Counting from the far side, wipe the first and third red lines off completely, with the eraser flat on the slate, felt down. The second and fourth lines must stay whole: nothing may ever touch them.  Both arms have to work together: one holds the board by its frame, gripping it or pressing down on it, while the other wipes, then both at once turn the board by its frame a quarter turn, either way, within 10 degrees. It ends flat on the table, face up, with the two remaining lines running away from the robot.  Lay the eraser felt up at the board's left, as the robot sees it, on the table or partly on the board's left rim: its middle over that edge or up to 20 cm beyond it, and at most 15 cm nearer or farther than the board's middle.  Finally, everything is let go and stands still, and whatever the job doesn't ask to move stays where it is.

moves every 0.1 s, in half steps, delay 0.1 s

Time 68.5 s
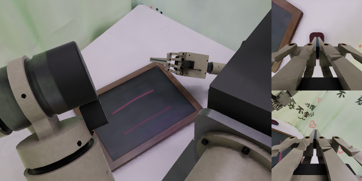C555 R513668398403478499513437576000e646673369 L453697317518598491455500411000e460567293

L506502499498490500500e498502500
L510502498496488501500e498502500
L510504498494486501500e498504502
L510504498494484501500e498504502
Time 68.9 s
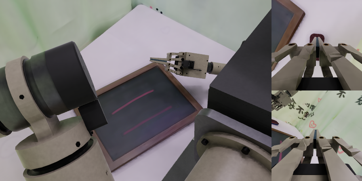C555 R513668398403478499513437576000e646673369 L454698317518598490463497407000e460568293

L512504498494482501500e498502502
L514504498494480501500e498502502
L516506497494478501500e498504500
L516506497492476501500e498504502
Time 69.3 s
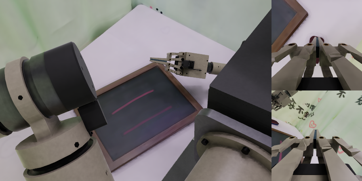C555 R513668398403478499513437576000e646673369 L457698317519597488477492403000e460568293

L516504497492476503500e498504502
L518506499492474503500e498502500
L520506499492472503500e498504502
L520506499490472504500e498504502
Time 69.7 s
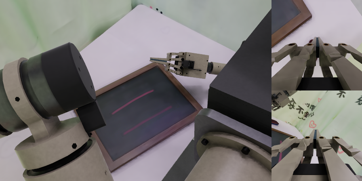C555 R513668398403478499513437576000e646673369 L461700316519597486497486401000e459569293

L520504499490472504500e498506502
L520504499492470503500e498504500
L520504499490468504500e498504500
L520506499490468504500e498506502
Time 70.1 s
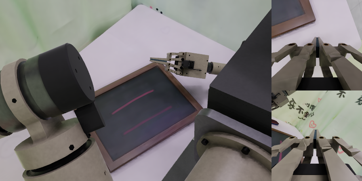C555 R513668398403478499513437576000e646673369 L465701316520597484520480404000e459570294

L522506498491468506500e498506502
L522504498489466506500e498504502
L522504500491466506500e498506502
L522504500491466508500e498504500
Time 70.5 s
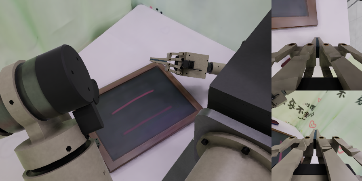C555 R513668398403478499513437576000e646673369 L469702316521596482545474414000e458572295

L522504498491466508500e498506502
L522504500491466506500e498506502
L522504500491464506500e498508502
L522504500491464508500e498506502
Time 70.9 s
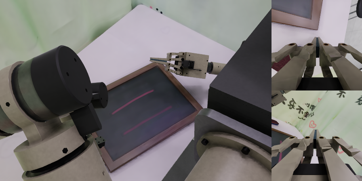C555 R513668398403478499513437576000e646673369 L474702316520596480567472432000e458573295

L522502500491466508500e498506502
L523502502491466508500e498506502
L523502502491466508500e498506502
L523502502491466508500e498506502
